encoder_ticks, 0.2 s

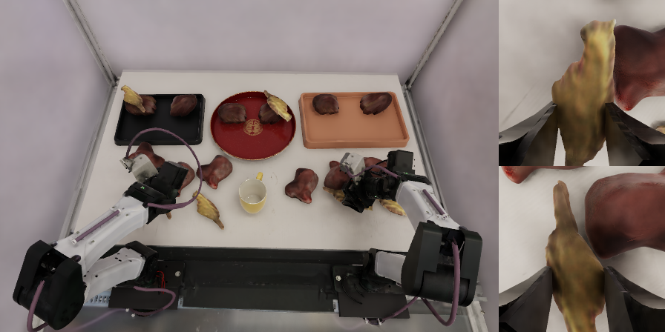R joints -10 70 33 -34 -38 -60, 234 -267 54, 38 56 -74, 83 -55 1, 46. L joints -27 58 28 -33 -42 -57, 215 299 68, 56 46 -70, 67 -74 4, 41. Camera -179 12 939, 50 2 -87, 3 -100 -1
1935,2844,2429,1665,1619,1366,46,1741,2704,2364,1669,1568,1399,41

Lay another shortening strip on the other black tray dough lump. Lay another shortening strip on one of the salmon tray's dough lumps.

1965,2860,2532,1611,1639,1432,44,1821,2724,2433,1705,1655,1612,40
